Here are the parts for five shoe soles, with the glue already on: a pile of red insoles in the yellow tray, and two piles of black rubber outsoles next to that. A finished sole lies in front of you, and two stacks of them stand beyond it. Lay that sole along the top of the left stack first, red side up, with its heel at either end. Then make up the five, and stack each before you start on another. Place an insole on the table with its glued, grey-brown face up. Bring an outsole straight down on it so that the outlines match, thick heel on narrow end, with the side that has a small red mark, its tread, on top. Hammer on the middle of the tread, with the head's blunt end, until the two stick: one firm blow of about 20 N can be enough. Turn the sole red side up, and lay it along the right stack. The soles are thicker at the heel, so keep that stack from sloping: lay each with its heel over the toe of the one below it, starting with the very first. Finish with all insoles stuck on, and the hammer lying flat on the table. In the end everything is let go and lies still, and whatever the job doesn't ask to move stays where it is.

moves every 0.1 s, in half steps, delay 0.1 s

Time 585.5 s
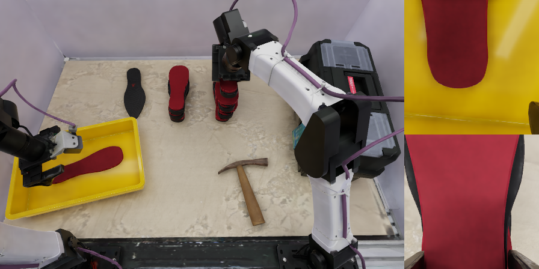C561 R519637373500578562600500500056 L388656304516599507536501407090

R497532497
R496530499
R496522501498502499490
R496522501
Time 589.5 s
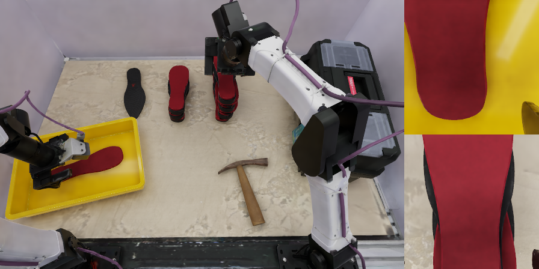C561 R518630375500576564600501499090 L390666304516599506535500406080

R510452431498486518500 L501528515
R509444410506480532500 L502518511
R505424410516476544500 L504514506
R495420443522478544500 L505512504
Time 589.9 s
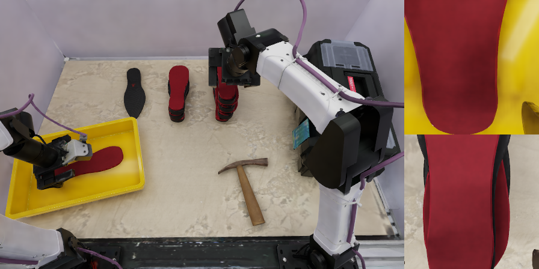C561 R521632360491581558600507505090 L389668306515599508535503406080

R491424454525478547500 L506512500
R487438453524474547500 L506512500
R489460449518476538500 L506512500
R492452440517474540500 L504510499
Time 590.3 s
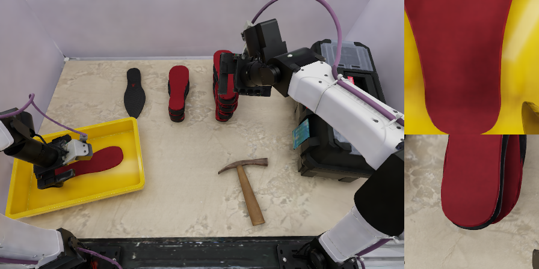C561 R523628349473575561596525513090 L389669306515599508535502406080

R488438440524472545500 L503506499
R490446445521474542500
R491444442519474541500
R486442450520474539500
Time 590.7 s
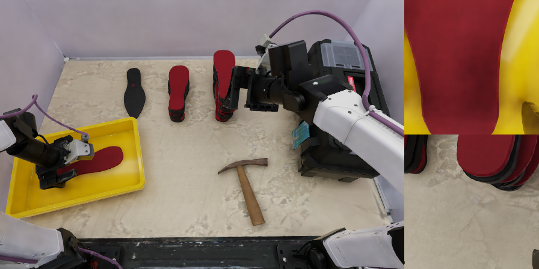C561 R524624340457565562590538522090 L390670306516599507536501407080

R487454447518476538500
R488458457514480531500
R488458464515482529500
R487458472514484526500
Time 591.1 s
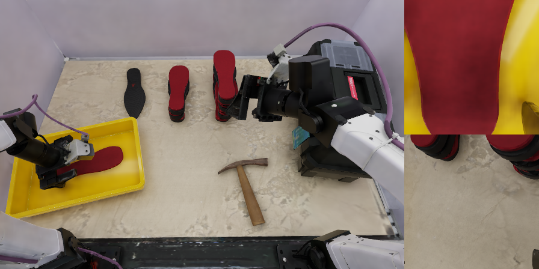C561 R523622332444556561582548530090 L390670306516599507536501407080

R491466471511484523500
R492466474510486520500
R493464478510486519500
R495468479509488516500
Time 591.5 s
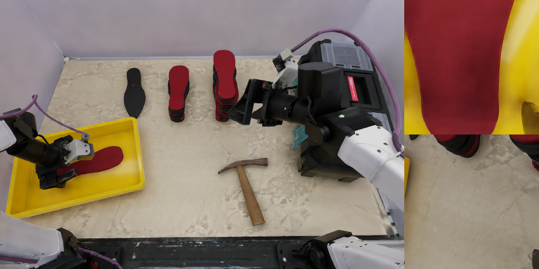C561 R523621329438551560577553534090 L390670306516599507536501407080

R495470479509490516500
R495472479509490516500
R495474479510490514500
R497474486509492512500
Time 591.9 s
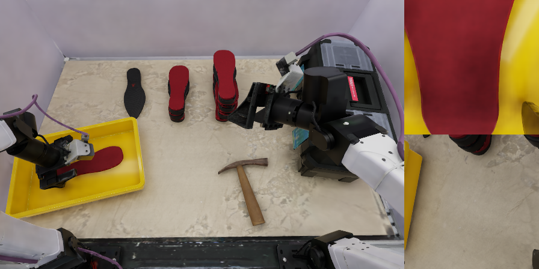C561 R523620326435547559574556537090 L390670306516599507536501407080

R496474492507492509500
R495474496507494509500
R497478497506494506500
R497478497506494506500
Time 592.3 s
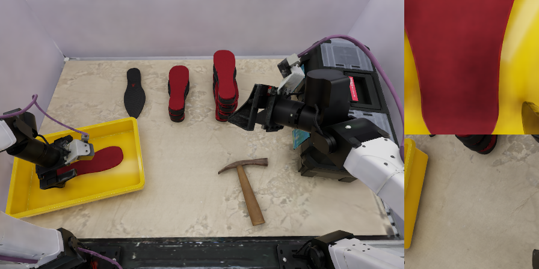C561 R523620325434546559573557538090 L390670306516599507536501407080

R497480497506494506500
R497480497506494506500
R497484497505496504500
R497490497
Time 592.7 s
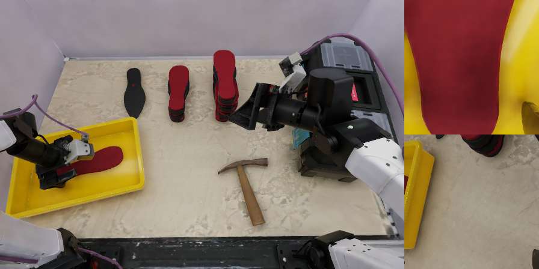C561 R523617325431543559571558541090 L390670306516599507536501407080

hold
hold
hold
L500498500500502500460
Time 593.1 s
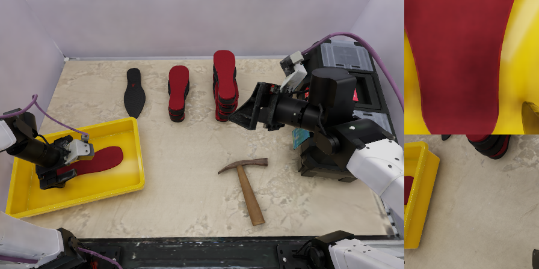C561 R523617325431542558570558541090 L390670306516599507536501407080

L500498500500502500460
L500498500500502500460
L500500500500502500460
L500498500500502500460
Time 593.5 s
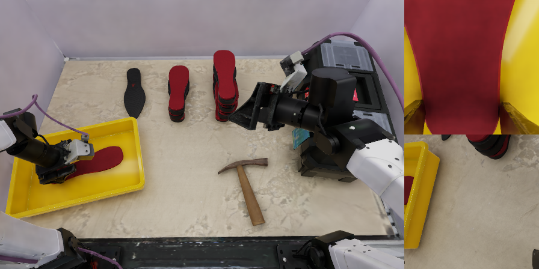C561 R523617325431542558570558541090 L390670306515599507536501407050

L500500500500502500460
L500496500
L500492500
L500480500
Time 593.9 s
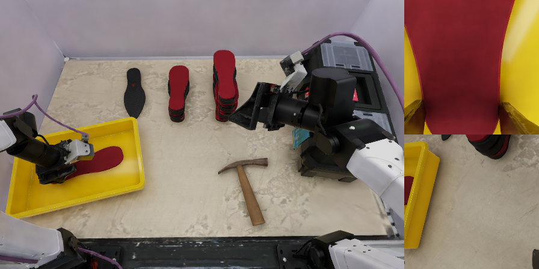C561 R523617325431542558570558541090 L390670306516599507535501406049

L502468501
R499500502496500501500 L503452503
R496498501493500502500 L503436510506500500490
R485494499483498505500 L517424512515502495490
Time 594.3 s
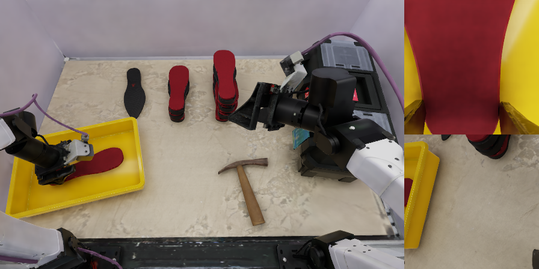C561 R523617325431543558570558541090 L390667305516599504535498406049

R475488498475496506500 L530420511521504488490
R466484494464492511500 L556420510529508479490
R454482486455490513500 L576422514534510470490
R459490479460488511500 L567440516529508472490
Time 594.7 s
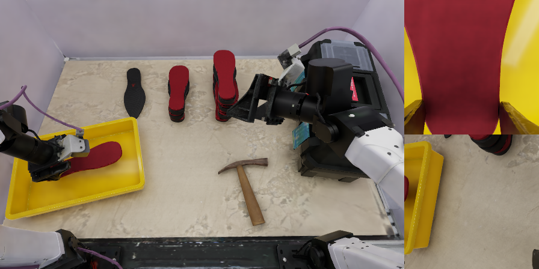C561 R520614327430547553569565534090 L394656305520597514533507406049

R456492474457488512500 L576446514530510468490
R457490472453488513500 L581448512532512465490
R462490476459490513500 L573456509529510468490
R458486474457488514500 L582448508532512465490
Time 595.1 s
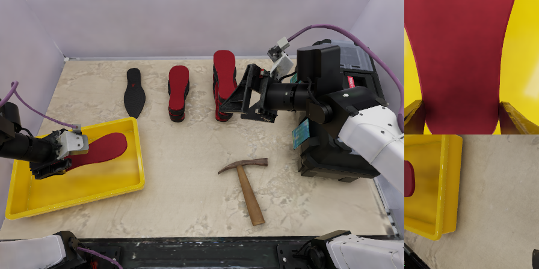C561 R515612326426552542564573523090 L403649307531592525530516406049

R456488469452488515500 L588446510535512462490
R459486472459488513500 L579456509530512464490
R456484474457486514500 L583448511533512463490
R456484469452486515500 L586442514535514462490
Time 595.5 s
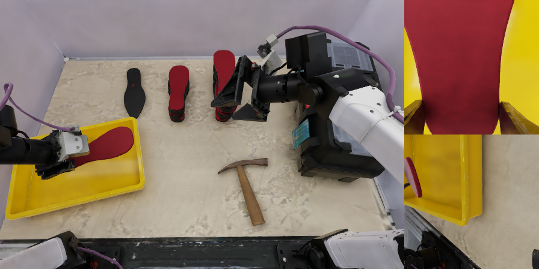C561 R510611325422555531560579512090 L411643307542584535528525407049

R461484471457488512500 L576450513532512465490
R458484470455488513500 L583442513535512462490
R457482465450486514500 L586438514536512460490
R461482471457488514500 L575446516533510463490
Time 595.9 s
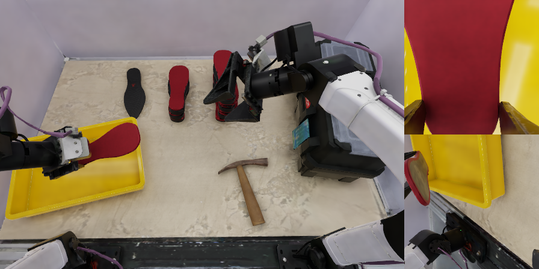C561 R505609324419555518556583500090 L421638307554573542525534409049

R459482472454488515500 L579436518535510462490
R459480466450488514500 L581432518536510458490
R464478470457488514500 L572440518531508462490
R460476471454486515500 L577432517535510462490
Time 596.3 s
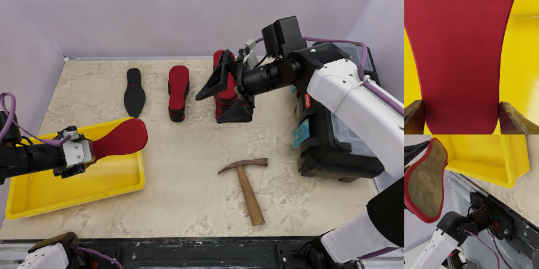C561 R500607323415553506552584487090 L431632307564559548526543413049

R458476468450486516500 L580426520536512458490
R463478472457488514500 L568434518533510463490
R460476471452488515500 L572424518535512462490
R461474467448488515500 L574418518538512460490
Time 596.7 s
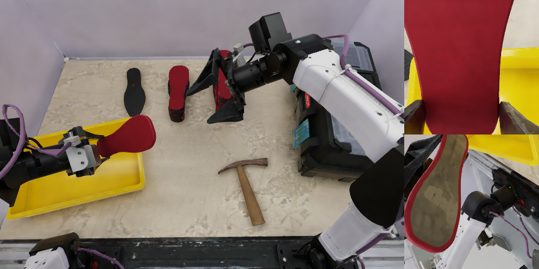C561 R495606322413549495549583474090 L440626309572544553529551419049

R465472473455488513500 L567428516532512465490
R461474471452486515500 L569420514537514462490
R461472471448486515500 L570410519540514461490
R467474473454488515500 L561420513536512466490
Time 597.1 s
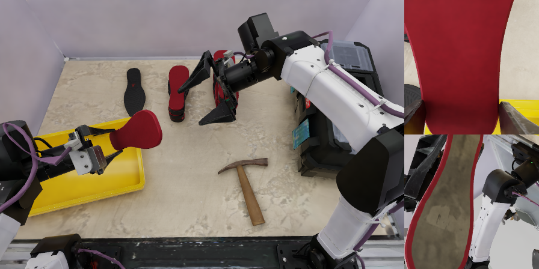C561 R490603321411543484546580461090 L450621310580526554533556424049

R463472472452488515500 L566410511538512465490
R460470469452488515500 L565400515543510464490
R465470473459490515500 L553414513539506469490
R460474471463490514500 L546416514536504470490
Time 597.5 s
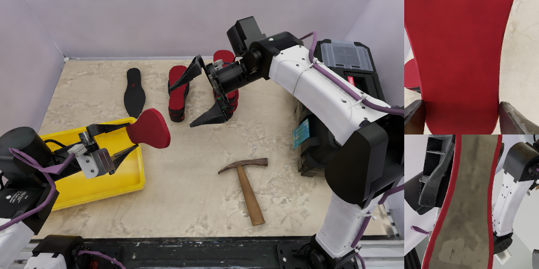C561 R484601318410535474544574448090 L461614310588508548533562429049

R456476469467492514500 L537416515536500470490
R465484474475492510500 L527430514530498475490
R465490468478492507500 L520438509526498480490
R468486470487494508500 L507446509521496482490
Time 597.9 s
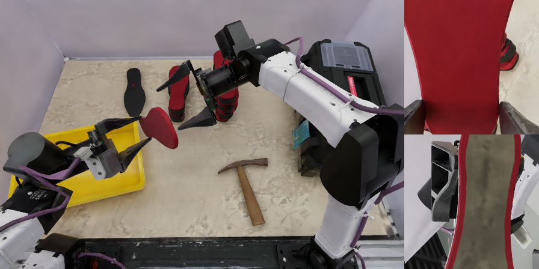C561 R479599316409530470542570442090 L467608311589496546537565434049

R469490468489494507500 L506452506518496485490
R475490468489494507500 L504462506513496488490
R481480470495494507500 L501470504510496489490
R487476472497496508500 L496476505508496490490
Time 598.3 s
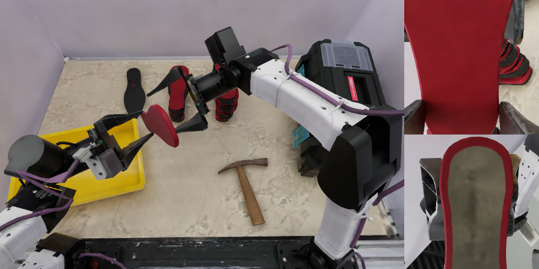C561 R474601314410528468542567439090 L468605312589491546539567437049

R487478472498496506500 L496478505507496492490
R488480468498496506500 L496480505506496494490
R489480471499496504500 L496480505505496493490
R491484473 L497482503505498493490
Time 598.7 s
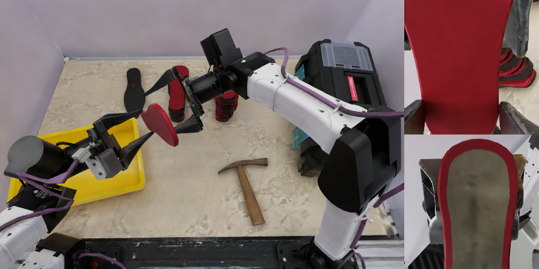C561 R472600312409527467542567439090 L468604312588490546540568438049

R492484476 L497486501504498495490
R495486479 L497490501
R499486478 L497496501
R502486482
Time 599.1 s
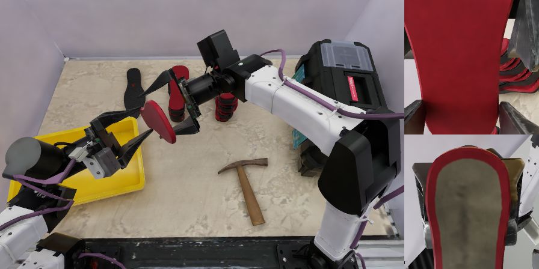C561 R470600311409526467542567439090 L468602312588487546542568440049

R502488482
R502488482
R502488482
R504488482
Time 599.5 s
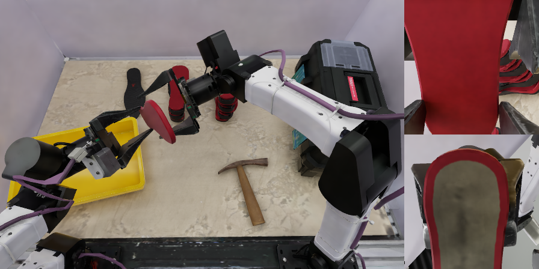C561 R470599311409526467542567439090 L468602312588487546542568440049

R502490488
R502496494
hold
R500504500
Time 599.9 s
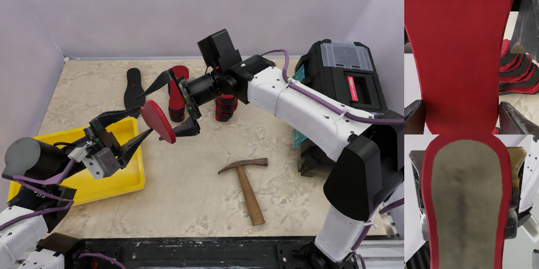C561 R471598309409526467542568440090 L468602312588487546542568440049

R500504500
hold
hold
hold
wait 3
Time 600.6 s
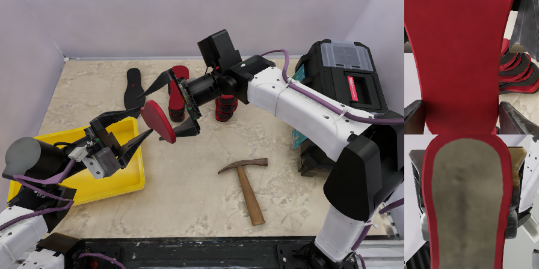C561 R471598309409526467542568440090 L468602312588487547542567439049

hold
R500504500499500502460
R500504500499500502460
R499502502500500500460
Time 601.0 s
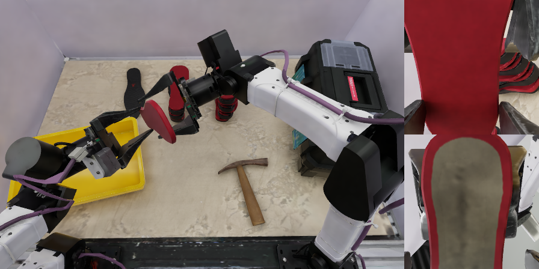C561 R471599309409525466542567439052 L468603312588488546542567439049

R500496500502500501460
R500496500502500501460 L500494500
R500496500502500501460 L500496500
R500496500502500501460 L500496500
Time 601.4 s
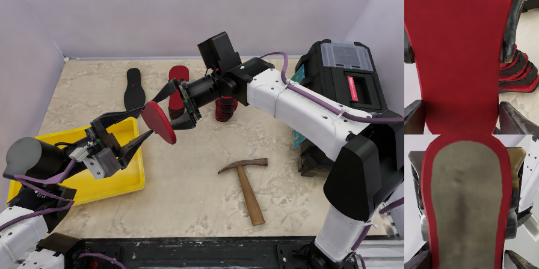C561 R471599309409525466542567439051 L468603312588488546542567439049

R500496500 L497496501503500499540
R500496500 L497496501503500499540
R500496500 L500496500503500499539
R500496500 L500498500500500500506
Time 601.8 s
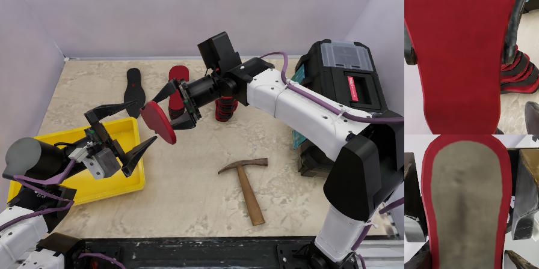C561 R471599309409525466542567439051 L468602312588487546542568440088

R500496500
R500496500
R500496500
R501496503 L499502497
R503496503 L495502496
R510496508 L485502488
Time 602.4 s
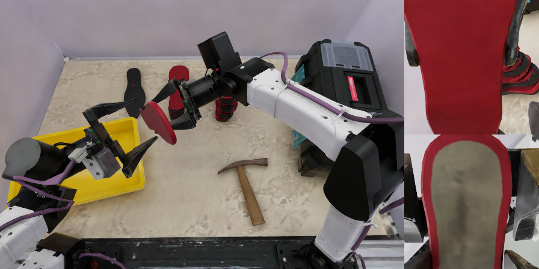C561 R471599309409525466542568439051 L468602312588487546542568440089

R515496512 L474502482
R524502517501500498490 L464508476
R527506520 L463516472494502500500
R530522523504500489490 L465528485484500498500
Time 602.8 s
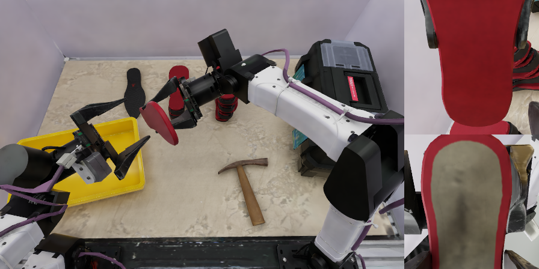C561 R472597309409526466542570442051 L462600310586484549545570445089

R527542525506498483490 L470538500478498496500
R520568522513498471490 L474548531469490493500
R519592519519498460490 L477558553463482491500
R519606518523500453490 L478560573459474490500
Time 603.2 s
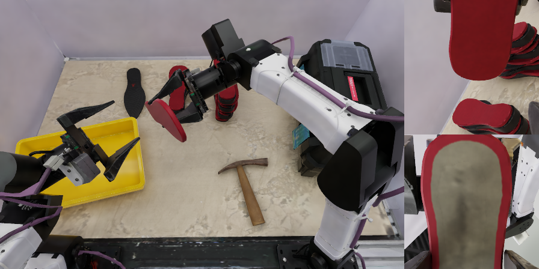C561 R474599312412534467547572449051 L457603312583486554549566442089

R520608516527500450490 L473560586457466489500
R519592513520500456490 L477538568469472491500
R518592515522500457490 L479522571474470491500
R514594514524500456490 L479512575476470489500
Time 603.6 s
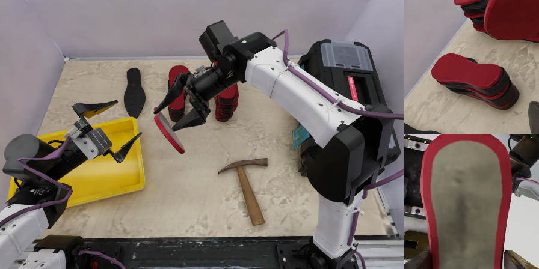C561 R477609314419553473559569458051 L453614323573497568559552439089

R511584510520500463490 L484508567481474489500
R510586512521500459490 L481518572476472489500
R513588517524500458490 L480520574476468489500
R513580517520500463490 L485510565481474489500
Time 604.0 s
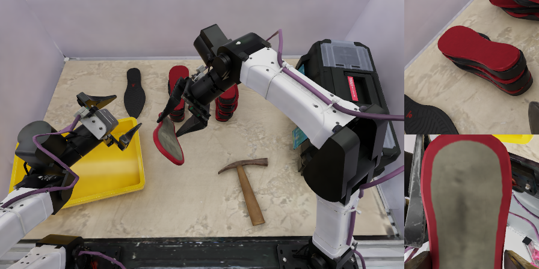C561 R478617315429567480570564467051 L450619333563504578569543442089

R514586516523500459490 L485514571479472488500
R515588518524500458490 L482518574477470487500
R513580517522502461490 L487512565481474489500
R515586518523502459490 L486516569478472490500
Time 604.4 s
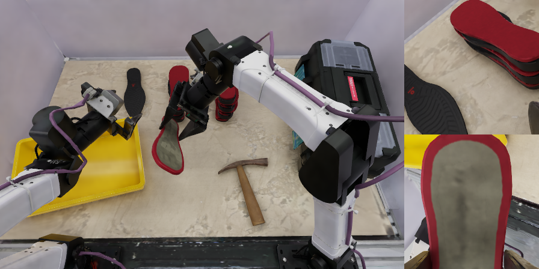C561 R478624316440579488579556476051 L447624343551512585578534448089

R518590521526502456490 L482522572474470489500
R518584521522502461490 L488514564479474488500
R518592521524502458490 L486522569477472487500
R520600522526502456490 L484528569475470487500
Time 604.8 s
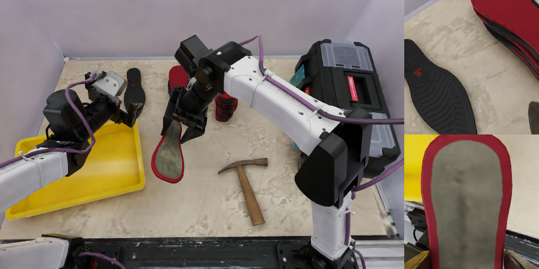C561 R479630316452588497586547482051 L444629352540521589586526456089

R520592522522502461490 L490520562479476488500
R522598523526502458490 L486524567476472489500
R522598527528502457490 L486528569474470489500
R521588525524502462490 L490520562479474488500
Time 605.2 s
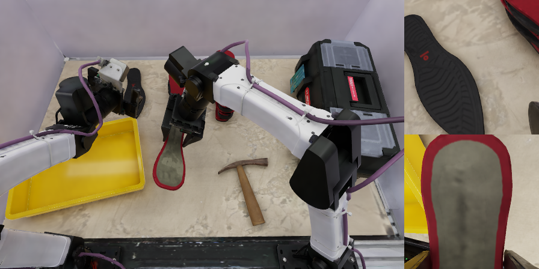C561 R480638317465593507593536488051 L441634362528531591592519465089

R521592525528502459490 L489528566477472487500
R523596525531502456490 L487534565472470488500
R525586526527504461490 L492524559478476490500
R525590524528504459490 L490530564476472489500
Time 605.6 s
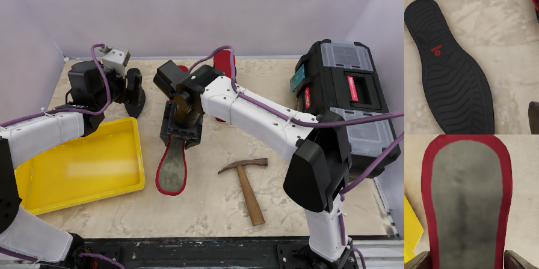C561 R480646318478596517597523494051 L438638373516541590596513477089

R527590527529504460490 L488538562472470488500
R528580527526504463490 L490530556477474487500
R527582525523504466490 L489536560474472489500
R525580524522504470490 L485542558471470487500
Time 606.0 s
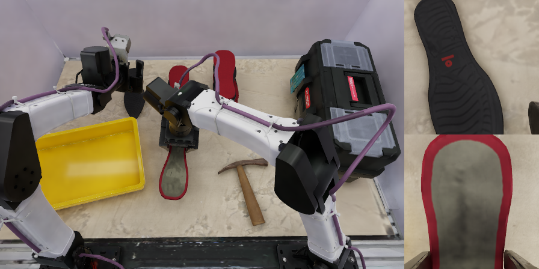C561 R480654319490596526599511496051 L436643381507550586599508488089

R528570523518504473490 L487530555476472489500
R526570518514504478490 L485534554476472489500
R522564514511504483490 L484538539474474491500
R522564514510504484490 L484534543476474491500
